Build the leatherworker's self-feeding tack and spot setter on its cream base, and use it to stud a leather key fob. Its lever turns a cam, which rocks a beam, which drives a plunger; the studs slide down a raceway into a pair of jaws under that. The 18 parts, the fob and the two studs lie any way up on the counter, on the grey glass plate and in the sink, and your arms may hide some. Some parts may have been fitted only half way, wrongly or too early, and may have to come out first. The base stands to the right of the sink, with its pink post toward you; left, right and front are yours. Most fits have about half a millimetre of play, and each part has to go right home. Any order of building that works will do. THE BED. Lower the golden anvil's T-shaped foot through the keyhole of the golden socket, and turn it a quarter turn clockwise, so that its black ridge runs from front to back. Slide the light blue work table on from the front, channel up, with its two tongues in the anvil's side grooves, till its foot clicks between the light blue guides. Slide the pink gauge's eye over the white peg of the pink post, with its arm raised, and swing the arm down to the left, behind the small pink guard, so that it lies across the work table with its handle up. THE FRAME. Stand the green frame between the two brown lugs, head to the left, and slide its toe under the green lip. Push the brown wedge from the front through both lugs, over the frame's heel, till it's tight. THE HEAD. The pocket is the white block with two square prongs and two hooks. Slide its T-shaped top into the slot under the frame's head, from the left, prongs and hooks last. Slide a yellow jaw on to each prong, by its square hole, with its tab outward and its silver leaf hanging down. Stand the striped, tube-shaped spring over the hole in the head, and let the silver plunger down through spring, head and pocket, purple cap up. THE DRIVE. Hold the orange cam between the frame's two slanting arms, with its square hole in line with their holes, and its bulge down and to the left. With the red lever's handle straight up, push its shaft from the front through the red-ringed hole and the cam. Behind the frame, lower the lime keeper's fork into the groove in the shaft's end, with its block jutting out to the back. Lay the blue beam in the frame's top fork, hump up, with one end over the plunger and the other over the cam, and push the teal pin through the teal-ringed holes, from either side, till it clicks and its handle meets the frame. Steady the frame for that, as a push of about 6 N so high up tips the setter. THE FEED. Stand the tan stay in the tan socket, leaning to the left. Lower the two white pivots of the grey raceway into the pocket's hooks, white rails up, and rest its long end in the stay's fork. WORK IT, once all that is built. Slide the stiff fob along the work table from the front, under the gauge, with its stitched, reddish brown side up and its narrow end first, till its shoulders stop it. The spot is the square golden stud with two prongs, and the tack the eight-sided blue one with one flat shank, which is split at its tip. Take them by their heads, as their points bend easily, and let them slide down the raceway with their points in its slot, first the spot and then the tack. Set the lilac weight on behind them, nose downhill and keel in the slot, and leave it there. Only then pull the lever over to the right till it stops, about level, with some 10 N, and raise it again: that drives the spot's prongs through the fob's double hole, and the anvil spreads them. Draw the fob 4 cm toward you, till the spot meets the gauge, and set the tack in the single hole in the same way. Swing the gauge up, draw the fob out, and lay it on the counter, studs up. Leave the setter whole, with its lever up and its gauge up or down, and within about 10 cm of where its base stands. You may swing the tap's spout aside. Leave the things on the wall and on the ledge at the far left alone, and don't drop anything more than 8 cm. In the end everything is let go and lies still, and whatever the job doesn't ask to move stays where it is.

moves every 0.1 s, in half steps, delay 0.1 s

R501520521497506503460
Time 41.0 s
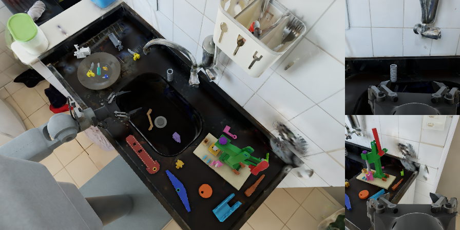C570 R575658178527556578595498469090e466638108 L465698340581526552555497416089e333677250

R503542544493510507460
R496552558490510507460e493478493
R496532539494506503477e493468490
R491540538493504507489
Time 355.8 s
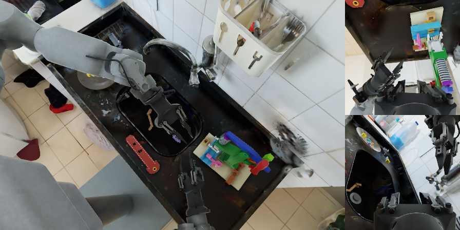C570 R513689282485518597559423523046e533608147 L515668289558559444575488565027e384615356

L439528540519504512500
L462516524511502506500
L461518523511504506500
L448526529515506510500
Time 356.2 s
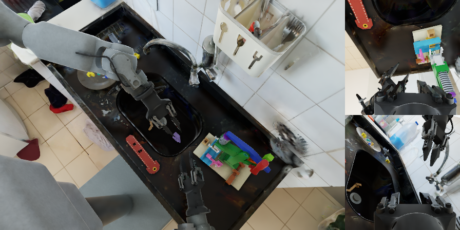C570 R513689282485518597559423523046e533608147 L505672295553567449578485561027e378612356

L441526539519504512500
L461518523512504508500
L460518521511504506500e475502496
L448524532515506510500e468500495
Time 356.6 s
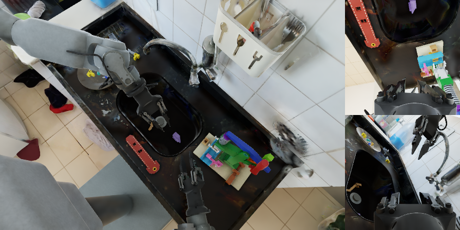C570 R513689282485518597559423523046e533608147 L496676302547576455581484557027e372609356

L441526539517504512500
L464516523511502506500
L461518523511504506500
L448524529517506509500
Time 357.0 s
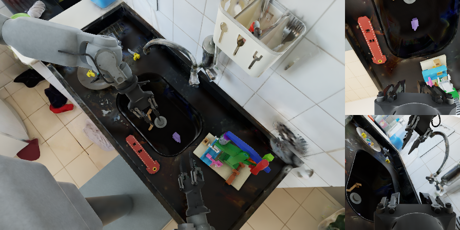C570 R513689282485518597559423523046e533608147 L487680308541582461583483553027e367608355

L441526539518504511500
L460516521510504507500
L464518526511504509500
L455524539517506509500
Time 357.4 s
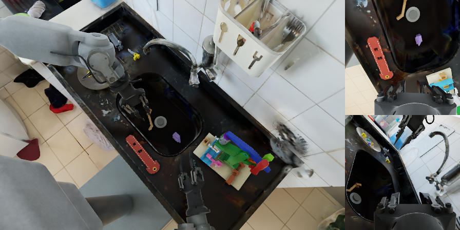C570 R513689282485518597559423523046e533608147 L478684314535588469586483548027e362607353

L446528547518504511500
L464518526510502507500
L472516531512504508500
L467522550517506509500
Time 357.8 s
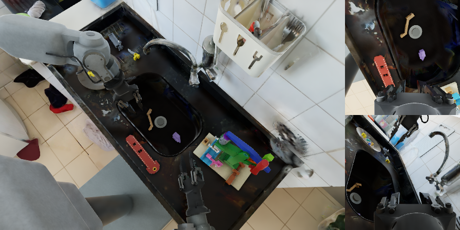C570 R513689282485518597559423523046e533608147 L470688322529593477588483544027e358606352

L462526559518504511500
L476518539510502507500e500472497
L476516539510502507500e503466497
L467522555518504511500
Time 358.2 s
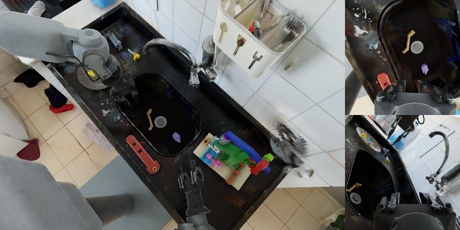C570 R513689282485518597559423523046e533608147 L464692331523596486591484539027e357603352

L459528562519504512500
L476518536510504507500
L476518539511502506500e506468497
L467522553517504509500e516438496
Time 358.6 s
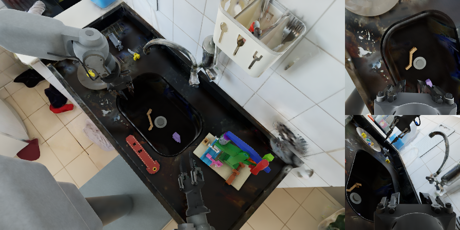C570 R513689282485518597559423523046e533608147 L458696341517598495593485535027e358599351

L458526564519506512500
L471516543511504509500
L465518538512502508500e520448492
L457522545518504511500e530428488
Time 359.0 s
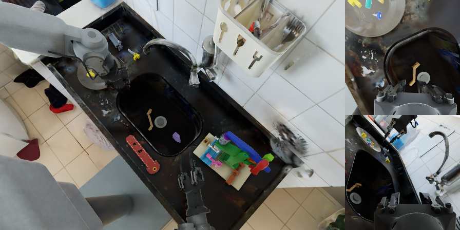C570 R513689282485518597559423523046e533608147 L453700350512599505594487530027e361589350

L441526552519506515500
L462518530511504509500
L458518528512502508500e529452487
L449522533517504509500e543438482
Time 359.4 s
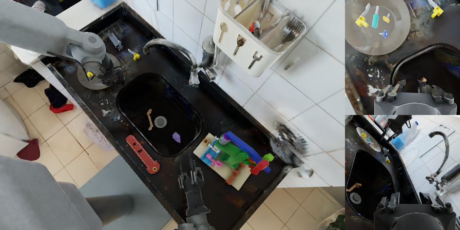C570 R513689282485518597559423523046e533608147 L445704358506599516596490526027e366578348

L432526541518506513500
L454518524511504509500
L455518525511502509500e543464487
L449520533515504510500e559458484
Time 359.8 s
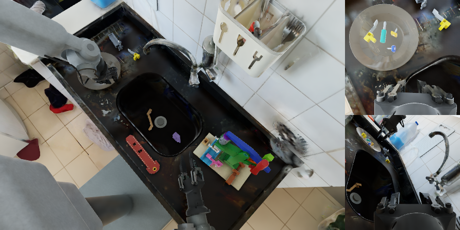C570 R513689282485518597559423523046e533608147 L436707365501597525597493522027e373569346

L432526541518506513500
L454518524511504509500
L454522521510502507500e550484492
L451524532512504508500e563486491
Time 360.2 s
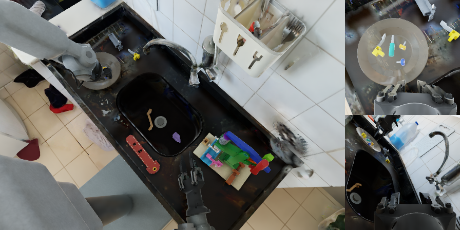C570 R513689282485518597559423523046e533608147 L427711372497594535598496519027e382564344

L435530536511504512500
L454522524507502507500
L466518526e547498495
L472518526503500503500e560496491
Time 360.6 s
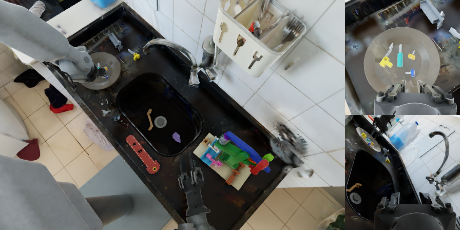C570 R513689282485518597559423523046e533608147 L419715377494591541599499516027e390563343

L466516528504500504500
L474516519
L478512515e540504496
L484510512501500501500e551500491
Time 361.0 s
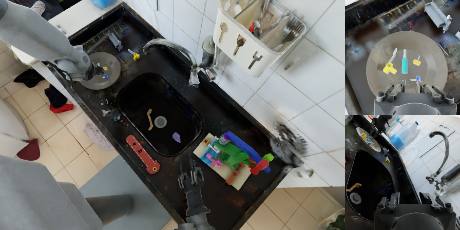C570 R513689282485518597559423523046e533608147 L414718381494591542599499516027e396563343

L483508513
L483510511
L485508511503500503500
L485508511e526506498
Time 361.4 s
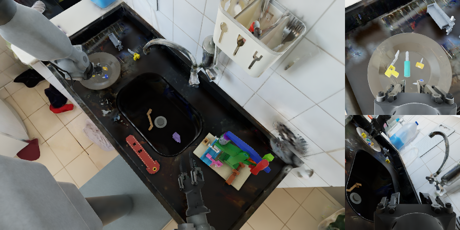C570 R513689282485518597559423523046e533608147 L412720383493590543599500516027e402564342

L490506507e528504495
L491502505
L494502503
L496502501
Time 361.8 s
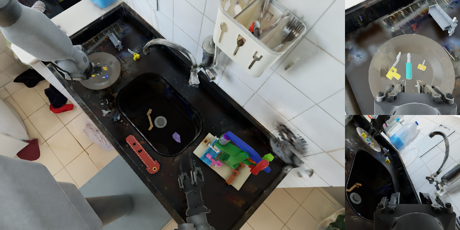C570 R513689282485518597559423523046e533608147 L411720384493590544599500516027e405565341

L496502501
L497500500
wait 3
L495512515497500500500
L492522529494500500500
L490522536
L495516532497500500500
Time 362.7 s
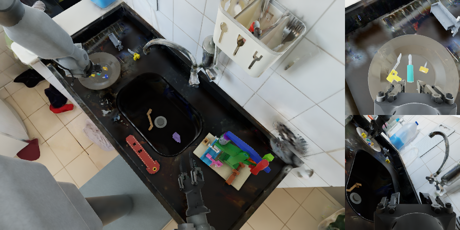C570 R513689282485518597559423523046e533608147 L410723388492591541599501516027e405567343

L495514524496500498500
L495512521
L495510515497498500500e507512505
L498510513e508510503
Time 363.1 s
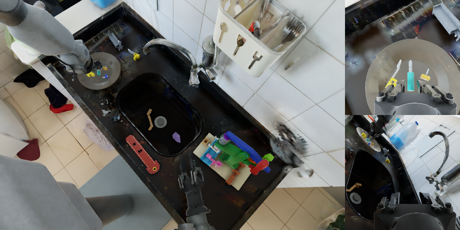C570 R513689282485518597559423523046e533608147 L409726392493592539599501516027e404570345

L498510515
L497512508
L498512504
L501508501
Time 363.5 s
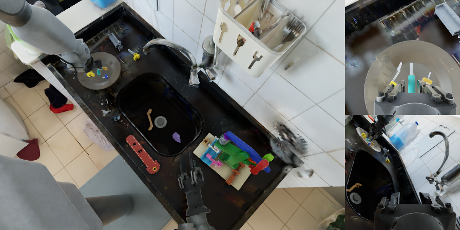C570 R513689282485518597559423523046e533608147 L408728394492592539599501517027e405572345

L503504500
hold
L504500499
hold
hold
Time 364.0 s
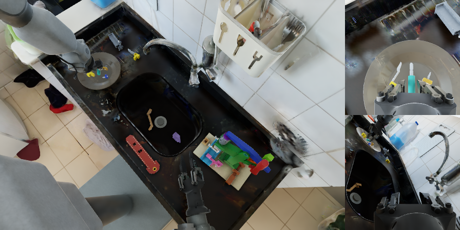C570 R513689282485518597559423523046e533608147 L408729394492592539599501517027e405573346

hold
hold
L500500500500500500472
L500500500500500500472
L500500500500500500483
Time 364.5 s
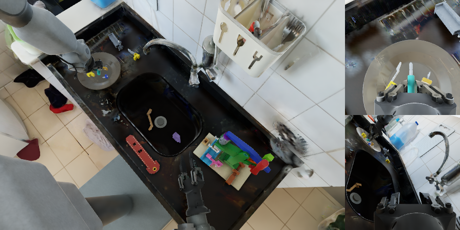C570 R513689282485518597559423523046e533608147 L408729394493592539599501517016e405573346

L500500500500500500487
L500500500500500500487
L500500500500500500487
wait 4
R516506496500512511500 L500492500
R533514491502524523500 L500484500
R536520486502528526500 L499464501
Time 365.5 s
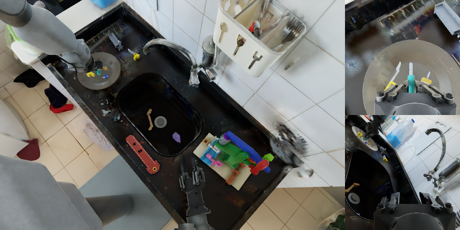C570 R516689281490517598564426519046e533608147 L408728394493592538599501517014e405572345

R533524486502526526500 L497450500
R532520487502526526500 L516454479495486494490
R529520490502526526500 L531464454490474490490
R516512494501516516500 L533478462493482490490
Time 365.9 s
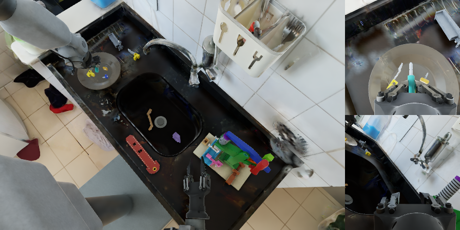C570 R525693279508515599579439503046e534611149 L410720391492593536597500523014e399565343

R514512495501514516500 L531474463492482491490
R526512492502522520500 L529466454489474491490
R519512494501516516500 L532468464493480490490e448482494
R516514494502516517500 L524462467492478491490e429484495
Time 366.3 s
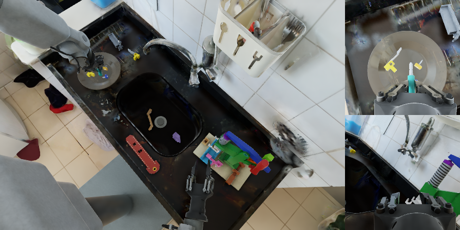C570 R530695277519515597585449491046e535612151 L416714383493595529592496538014e394560340

R529514493503522521500 L523452460488472490490
R514512495501516516500 L526458476493480490490
R517512495501518516500e500514500 L514462476490480493490e434494493
R530514491502524523500e499516501 L505456468485470492490e415500494
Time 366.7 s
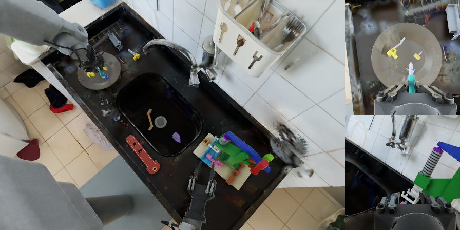C570 R534697275530517594589460479046e536614153 L419706377494598521584494553014e383557339

R534518487503528527500 L524462461485466487490
R536516489505528526500 L529480454485466490490
R530516494503526524500 L529500440483468494490
R527516494502524523500 L536506439483470494490e470534517
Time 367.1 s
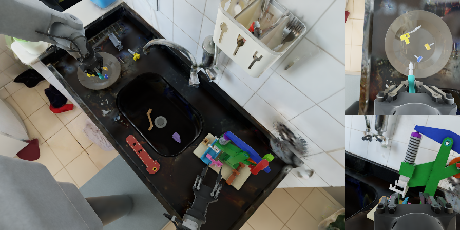C570 R543701272545522586588476460046e536617154 L423701368496600508569496573014e371558338

R517508498501516516500e497510497 L526508451489482497490e470534517
R519508496502516514500e496512493 L527508450487482495490
R526512490502522520500 L535508440485476495490
R520510492502518517500 L527510450487480498490
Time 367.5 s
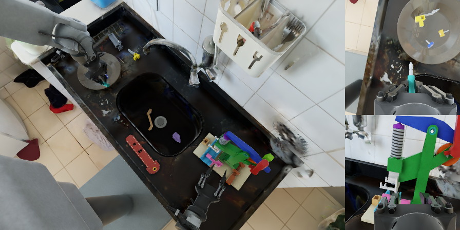C570 R548704271554528579584488447046e536618154 L429702358499600498555502583014e367563341

R520506498504516516500 L532508452487480498490
R527512494504522519500 L542508448485476498490
R521508497502518514500 L534506457486482499490e529502508
R504500504501506507500e493512490 L538504462486482499490e541496506
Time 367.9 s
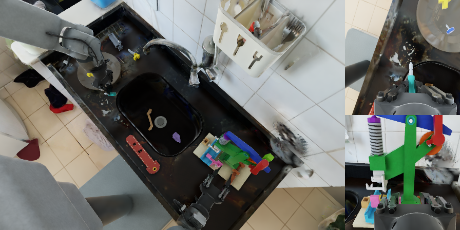C570 R553706269561534571576499435046e536619155 L436704347502599488541510590014e369567344

Re491512481 L547502462486476499490
R502502496 L539502469489480500490
R500502497 L538500465487482501490e542494502
L543498452483476502490e551488499
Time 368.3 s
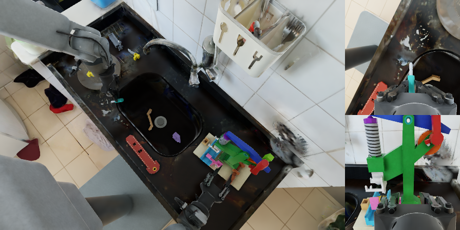C570 R553706269562535571575501434046e536620154 L444704339505597478527520594014e375568345

L533500462487482501490
L527498459487482501490
L532494446483478502490e537490496
Re493510487 L527494450484482501490e546482490
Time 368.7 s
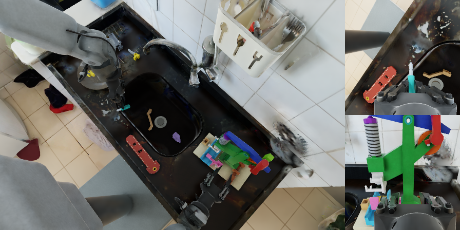C570 R553706269562535571575501434046e535621153 L452703330509594468512531594014e382567346

Re492510486 L523496454486482502490
R500504497 L526494446481478504490
L523492449484484504490e534492493
L526490449484484504490e541484489
